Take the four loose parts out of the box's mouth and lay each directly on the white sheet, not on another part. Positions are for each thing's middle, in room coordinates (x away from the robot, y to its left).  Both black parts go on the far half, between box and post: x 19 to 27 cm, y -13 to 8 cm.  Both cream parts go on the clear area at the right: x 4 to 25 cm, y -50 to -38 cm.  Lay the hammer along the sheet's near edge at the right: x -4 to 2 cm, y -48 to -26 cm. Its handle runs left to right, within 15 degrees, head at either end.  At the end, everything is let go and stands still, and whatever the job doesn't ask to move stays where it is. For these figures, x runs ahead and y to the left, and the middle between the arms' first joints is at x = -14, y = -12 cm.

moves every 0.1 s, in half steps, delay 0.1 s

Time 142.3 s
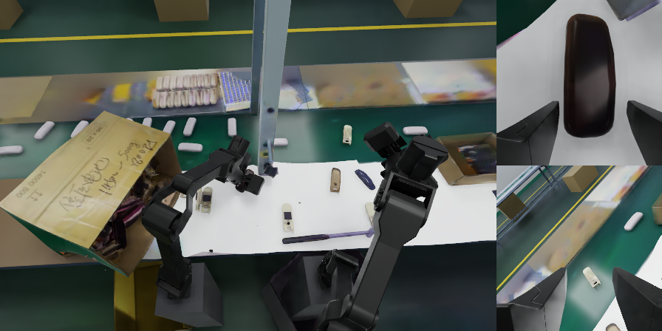C557 R591629351542535584566552446032 L493712373522594527588493453046

L500484498
L500494500
hold
hold
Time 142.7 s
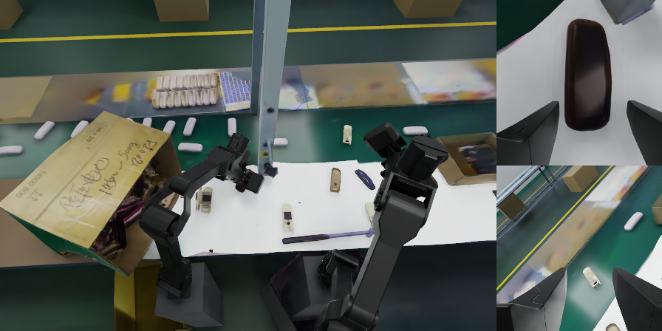C557 R591629351542535584566552446032 L493710372522594527588493453046

L492500501502498498500
L470494505508496499500
L442490507514492500500
L414486508522488498500
L391484502526486500500
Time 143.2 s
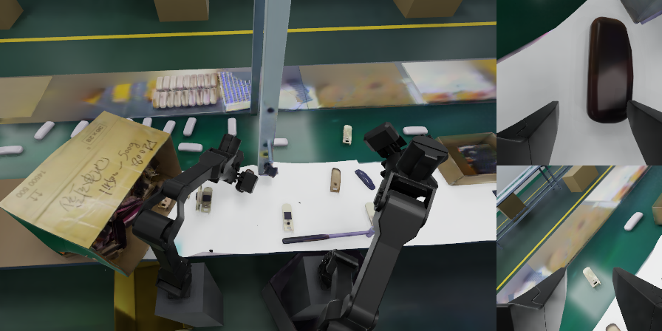C557 R591629351542535584566552446032 L485709373521591535590496456046

L375484492531484503500
L365488480536480508500
L363494466538478512500
L367498455537476516500
